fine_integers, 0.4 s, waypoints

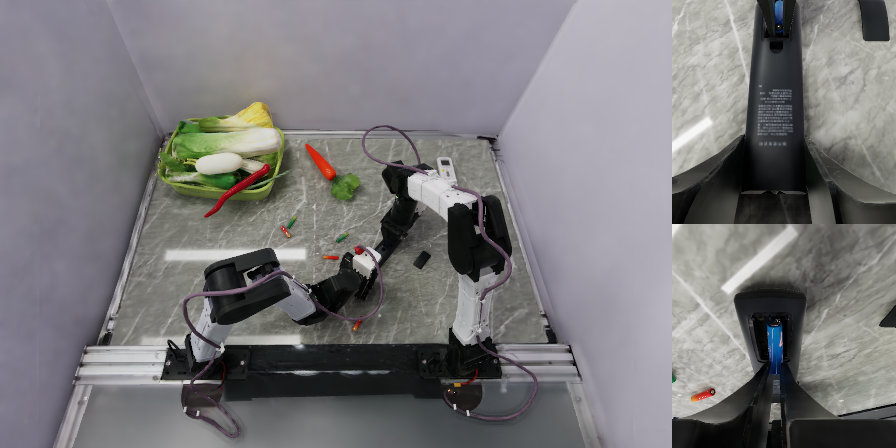R 323 -159 39, -3 -1 -100, -62 -78 2, 9. L 240 -88 18, 73 -59 -34, -63 -78 0, 47. Camera -181 20 953, 52 -3 -85, -1 -100 2
32342,-15923,3860,29505,-10309,-462,944,23998,-8778,1828,21697,-7663,15168,4738

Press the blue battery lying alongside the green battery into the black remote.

32285,-16215,3537,29493,-10335,-368,0,23988,-8788,1828,21689,-7674,15163,184
